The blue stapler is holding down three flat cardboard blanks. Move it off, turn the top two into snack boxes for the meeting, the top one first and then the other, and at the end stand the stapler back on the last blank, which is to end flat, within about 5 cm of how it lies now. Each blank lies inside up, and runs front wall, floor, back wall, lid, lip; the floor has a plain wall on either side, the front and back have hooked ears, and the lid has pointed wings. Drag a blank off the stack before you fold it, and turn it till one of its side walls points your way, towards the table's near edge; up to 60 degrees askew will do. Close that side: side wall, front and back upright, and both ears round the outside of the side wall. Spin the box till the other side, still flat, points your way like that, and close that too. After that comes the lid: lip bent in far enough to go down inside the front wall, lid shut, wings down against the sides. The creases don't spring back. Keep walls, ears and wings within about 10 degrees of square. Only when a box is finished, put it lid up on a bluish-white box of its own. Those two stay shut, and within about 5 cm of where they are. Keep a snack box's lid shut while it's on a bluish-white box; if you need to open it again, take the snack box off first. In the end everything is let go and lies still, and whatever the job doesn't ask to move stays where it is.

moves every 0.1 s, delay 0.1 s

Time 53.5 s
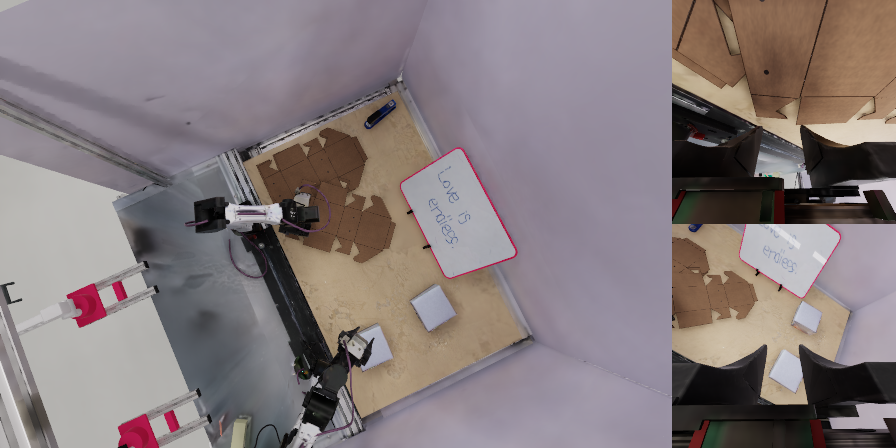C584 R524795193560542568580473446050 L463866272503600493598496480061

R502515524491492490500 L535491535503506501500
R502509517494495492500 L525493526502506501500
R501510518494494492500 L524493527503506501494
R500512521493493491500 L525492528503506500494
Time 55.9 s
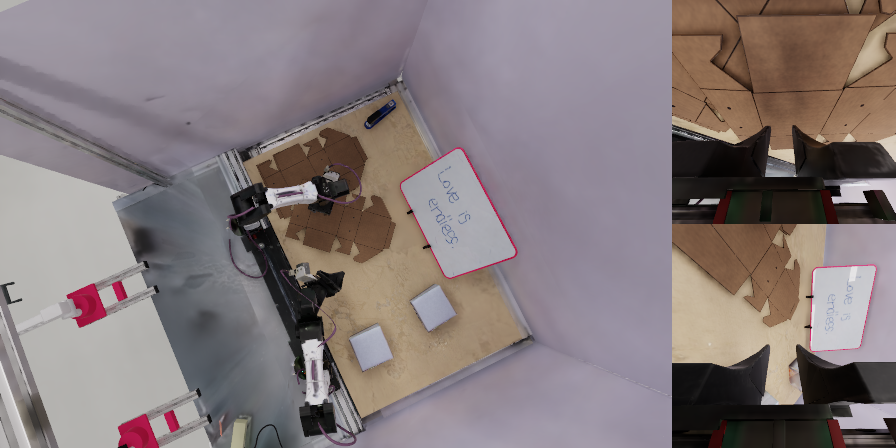C584 R503837235536554576560424526041 L484867293500600499596500472035

R482520522496489486500
R483518521497489487500
R481524521496489487500
R482524522497490488500
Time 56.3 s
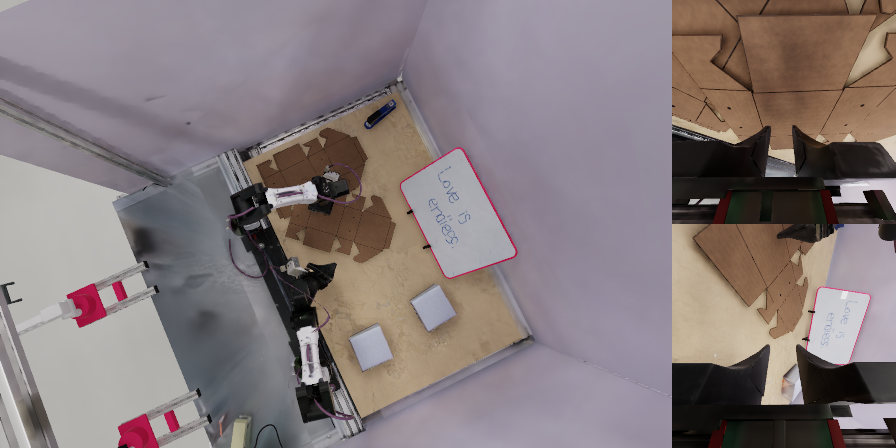C584 R496845242532556577547420538041 L484867293500600499596500472035

R486517519499493490500
R488519517499495492500
R491515515501497494500
R493511513502498496500
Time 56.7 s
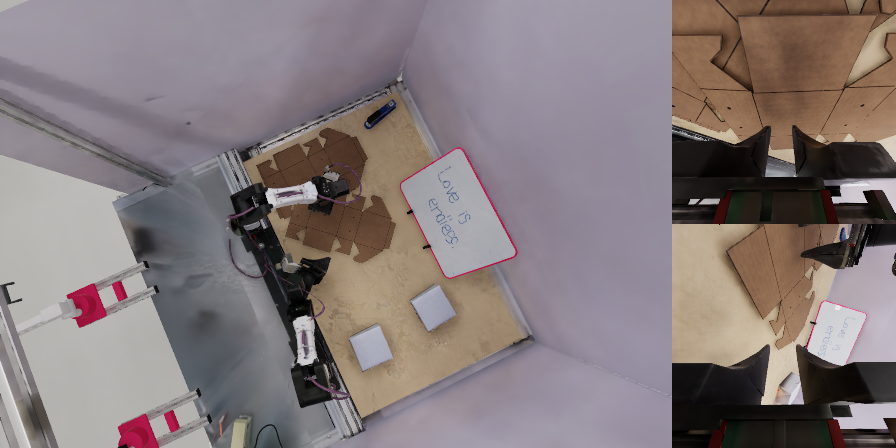C584 R491854246530557576536419547041 L484867293500600499596500472035

R495512511502499497500
R496509510503500497500
R497510509503500498500
R498510506502500498500
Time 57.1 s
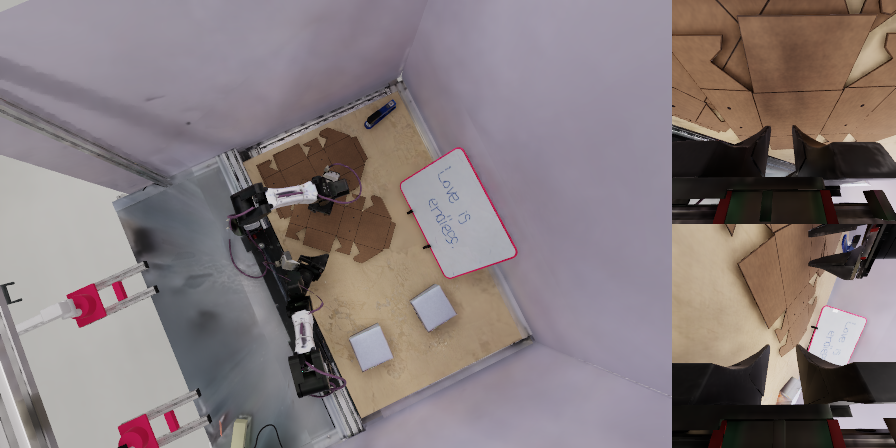C584 R490860250529557577534418547041 L484867293500600499596500472035

R498508505
R499506504
R499508503
R499510501
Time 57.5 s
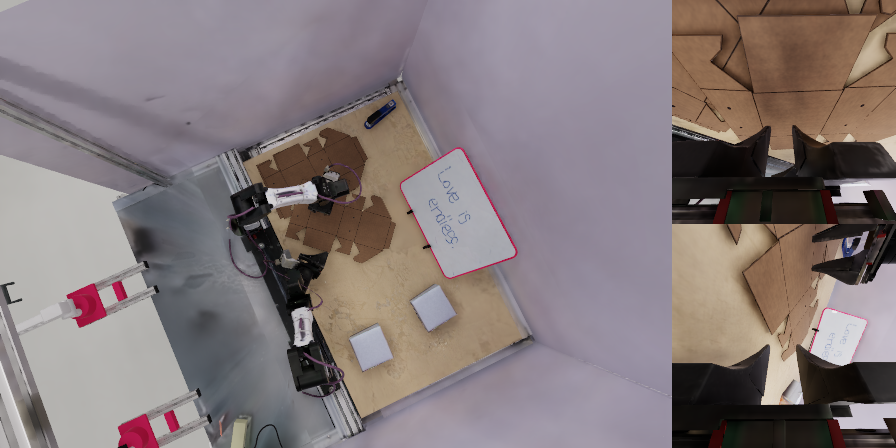C584 R489863251529555578534418546041 L484867293500600499596500472035

R499510501
R499508500
R500505500
R500503499
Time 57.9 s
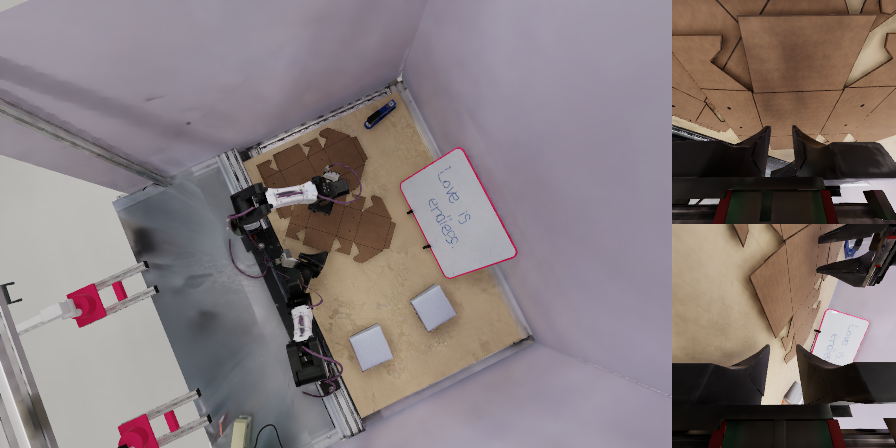C584 R489865252529555578534418546041 L484867293500600499596500472035

hold
R500502498
R500503498
R500503498
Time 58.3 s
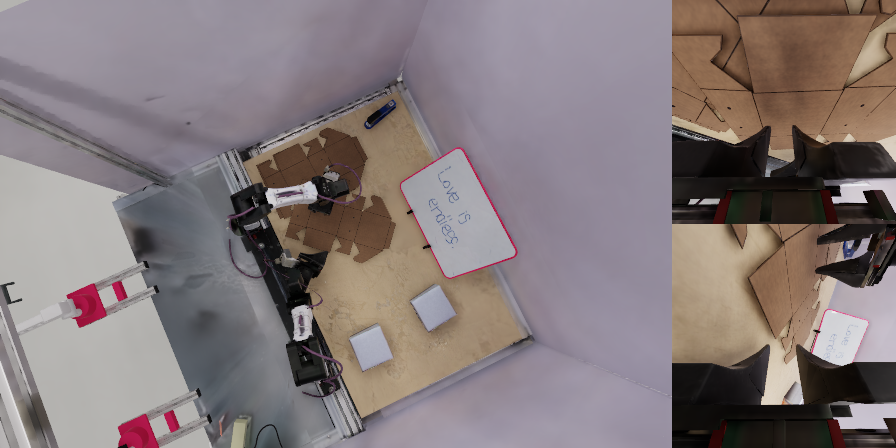C584 R489865252529555579534417545041 L484867293500600499596500472035

R500502499
hold
hold
hold
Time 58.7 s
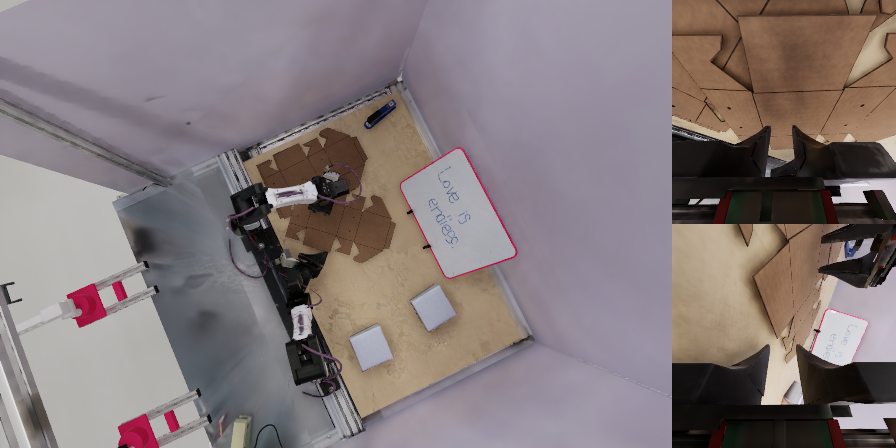C584 R489866252530555578532417546041 L484867293500600499596500472035

hold
R500504505
R501509509
R501510511
R502506514
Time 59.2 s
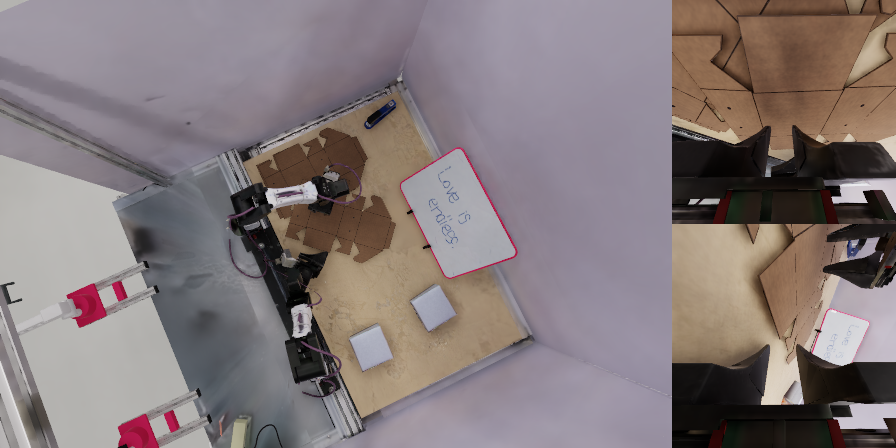C584 R489868252531556577531418547041 L484867293500600499596500472035

R502498516
R501498513
R502498515 L501500500
R504498518 L501501500
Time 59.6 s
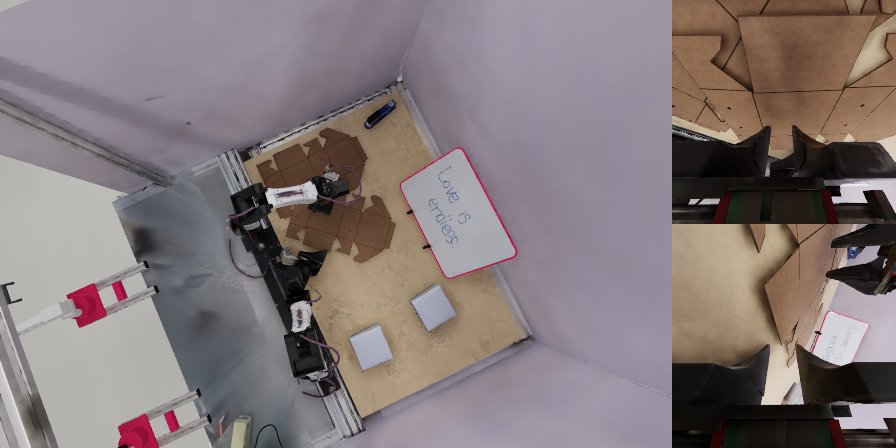C584 R488870254531555578530417547041 L484867293500600499596500472035

R505498519 L501505500
R505499517 L500509500
R503499511 L500514501
R502499509 L502516501
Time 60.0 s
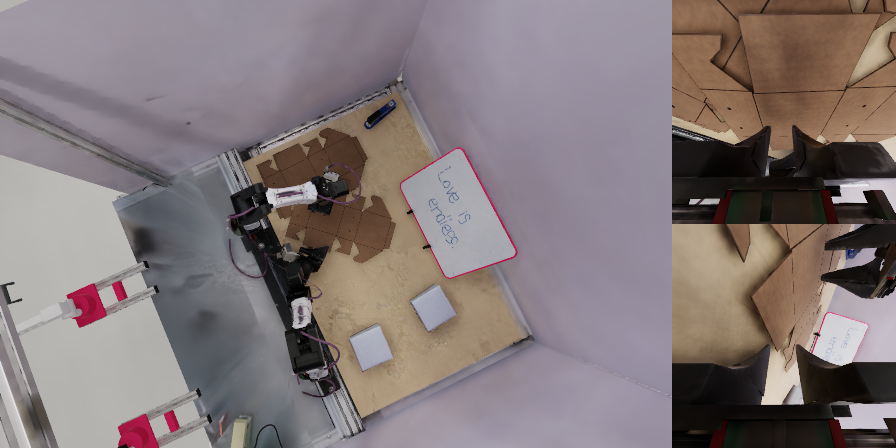C584 R489869257531554578531417546041 L484868293499600499596500472035

R501499507 L503516502
R502499506 L504514502
R502499506 L503514501
R502499506 L503514501
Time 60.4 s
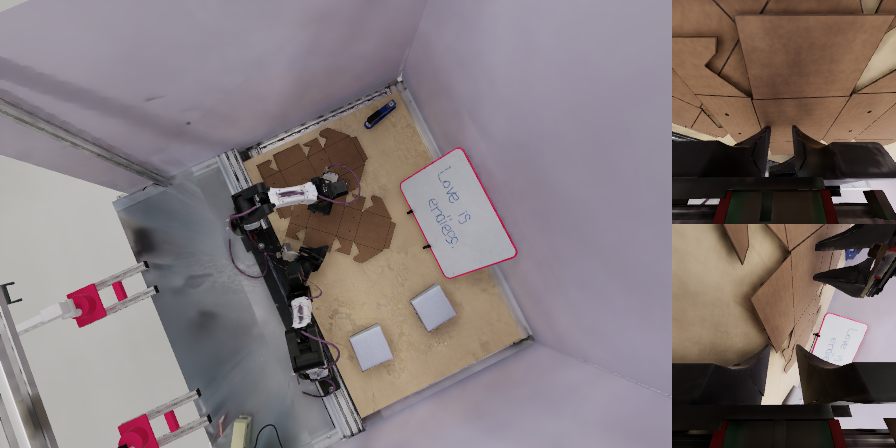C584 R489869258531554578531417546041 L484871294500600499596500472035

R501499505 L502515501
R500500503 L502514501
L501512501
L501509501
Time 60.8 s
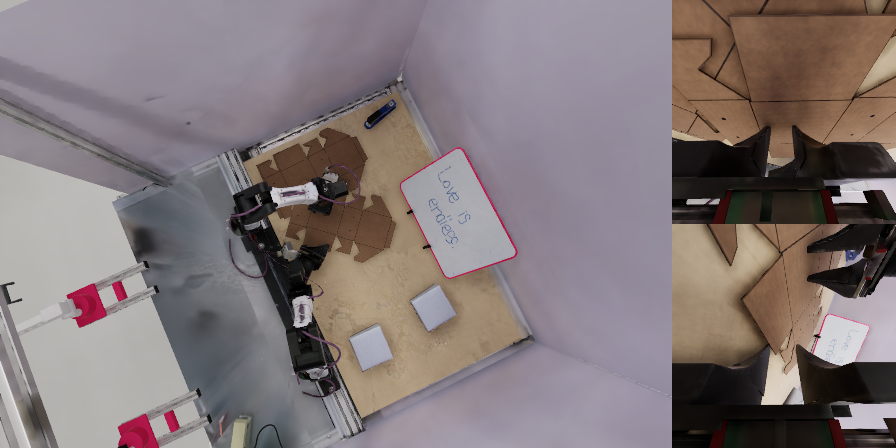C584 R490869259530555578532417546041 L484873294500600499596500472035

L502508501
L501508501
L502509501
L502508501
L502508501
L501508501
R503499504 L502508501
R505499509 L501508500
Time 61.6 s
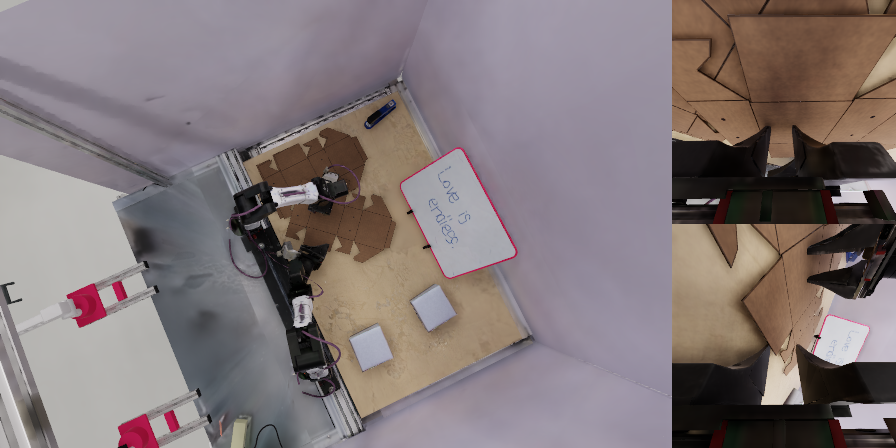C584 R490869259529555578532417546041 L484874294500600499596499473035

R506497515502500499500 L501508500
R506494519504500499500 L501508500
R504494515504500499500 L501508500
R502495509503500499500 L501508500
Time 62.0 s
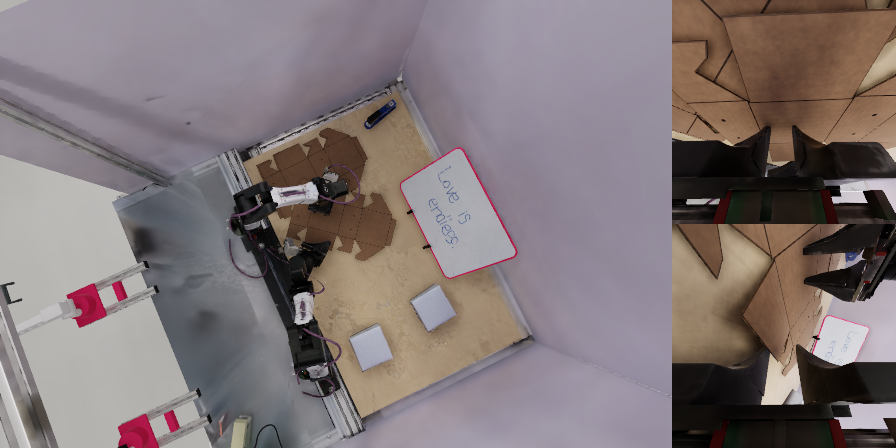C584 R491869263530555578532417546041 L484874294500600499596499473035

R500496504503499500492 L501505500
R499496502503499500492 L501502500
R498494501504500499483 L501490500
R498493499505500499488 L501481500
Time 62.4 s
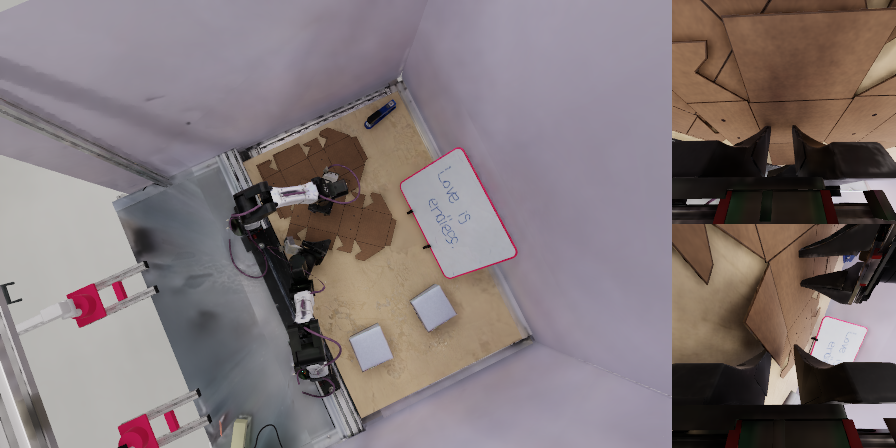C584 R492869264530554579531417545034 L484874294500600499596499473035

R497493498505500499491 L501473501
R499496496503501499500 L503474501
R500497493502501498488 L503472501
R500497493502501498488 L501473501
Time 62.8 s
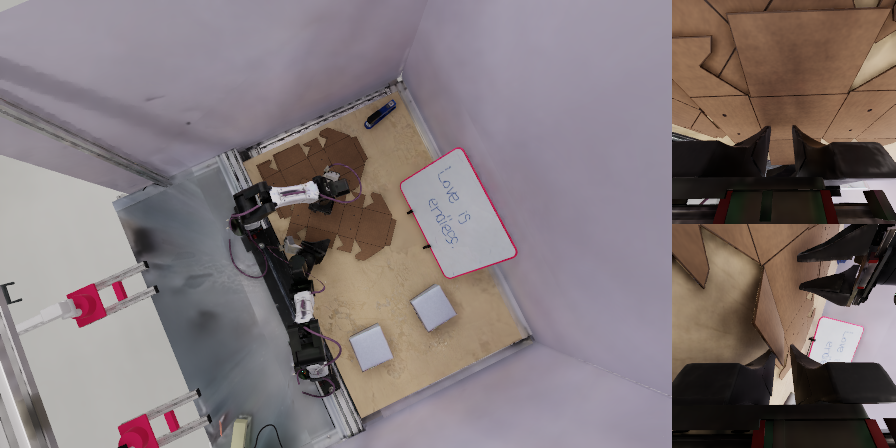C584 R491867265530551581531415542022 L484871294499600498596500473035

R500497492502501498491 L501471501
R499495492503501498500 L503471501
R498495493503501498500 L503473501
R498494493503501498500 L502475501
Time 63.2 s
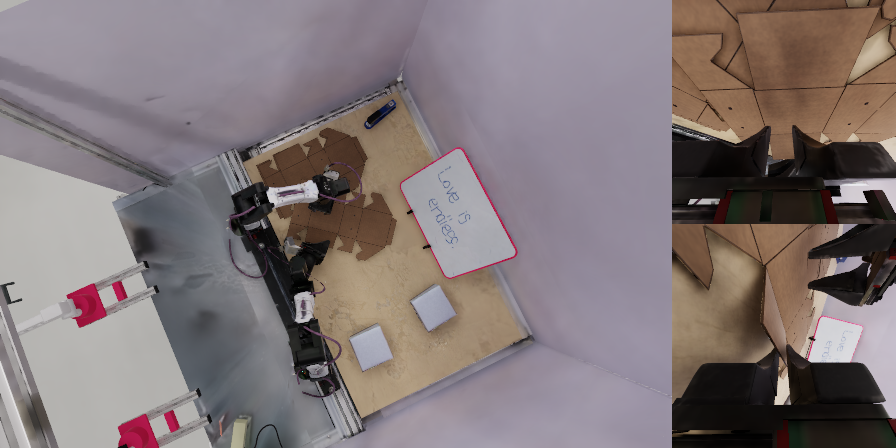C584 R492868264530550581531414541011 L484867294498600498596501473035

R497493494503501498500 L501476501
R497494494 L502478501
R497493493502501498489 L502479501
R496493493503500498489 L503479501
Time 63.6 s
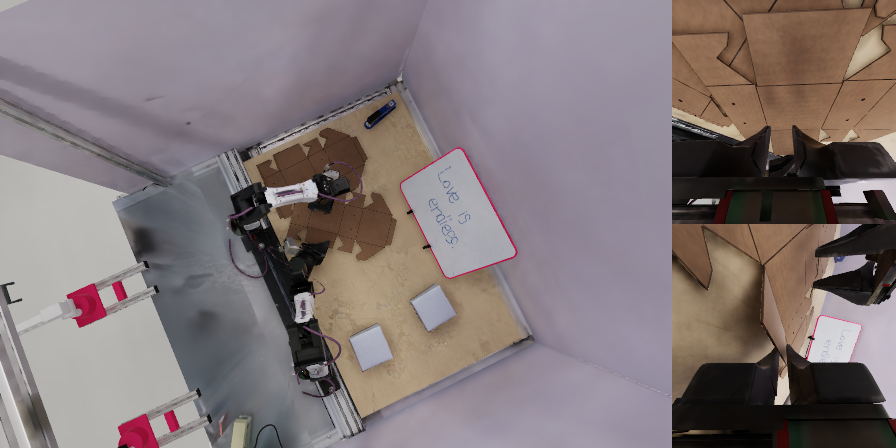C584 R492867264531549582530414540008 L484864294498600498596502473035

R497493493503500498494 L503481501
R497494493 L503482502501501497500
R498492495 L504483502501501497500
R497492495 L503484501501501497500
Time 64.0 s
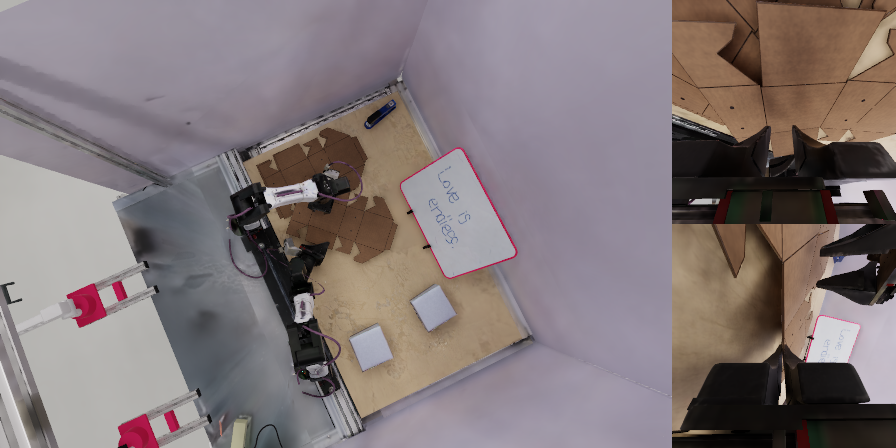C584 R491867264531548582530413540002 L484864294497600498596502473035

R497492495 L504484501501501497500
R498492496 L504484501501501497500
R499491498 L504486501501501497500
R501491500 L502491500
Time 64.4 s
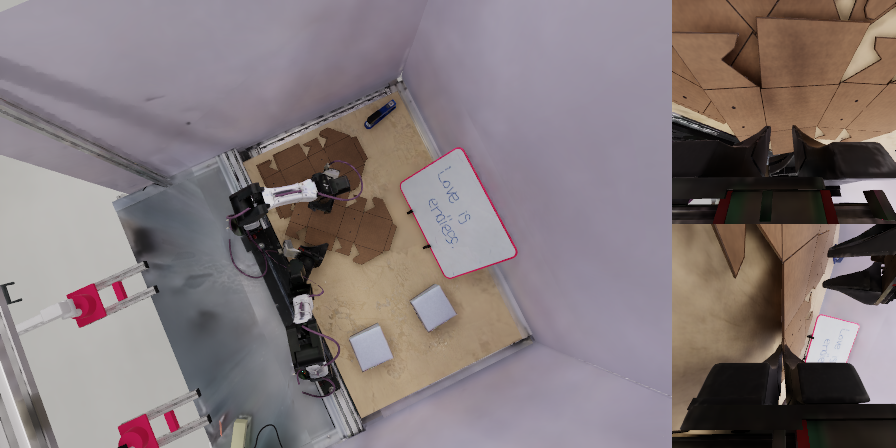C584 R491868262531548582529413540002 L484862294498600498596501473035

R501494501 L499497499
L498501499
hold
R500502500
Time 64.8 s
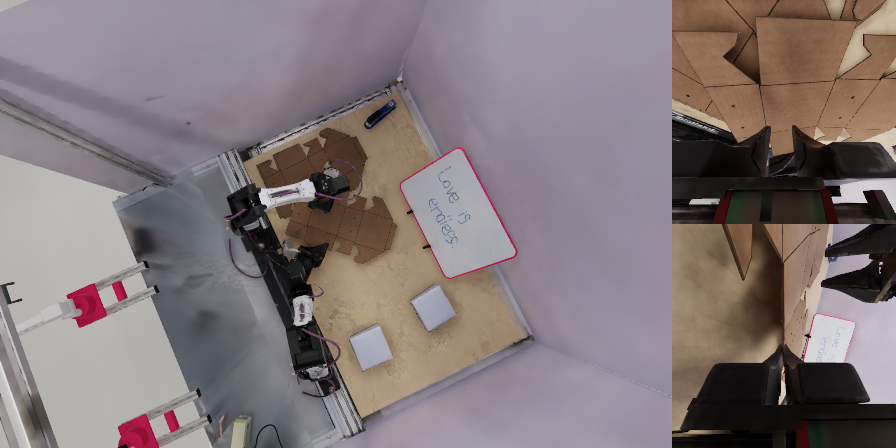C584 R491865262532546583529412537002 L485859295500600499596499472035

R500502500
R500502500
R500502500
R500502500
R500502500
R500502500
R500502500
R500502500
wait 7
R504497493501501501499 L499486499
R508493485 L499471500
R510492483502501501499 L500467500
R515485477505502502499 L501467500
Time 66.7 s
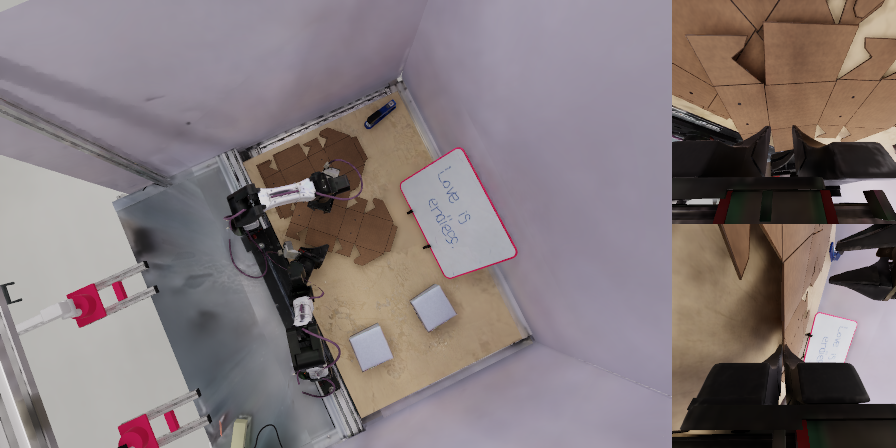C584 R491866260532547582529412539002 L485856295499600499596500472035

R518480475508502503499 L497474498499500499500
R525481469508503504499 L495481496496501496500
R530482467507503505499 L497484495494501492500
R525484475507502505499 L498487496494501491500
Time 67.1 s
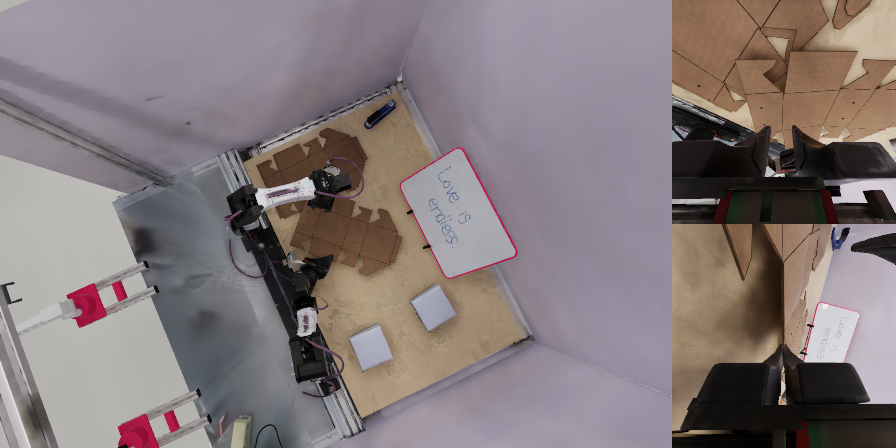C584 R497864250533546582530412537002 L485851294499600497596500472035

R524487475506501505499 L497491495491501488500
R524491475506501504499 L496495493488501486500
R521494477504500503499 L498496493489501486500
R524494478504500502499 L501495492487502482500
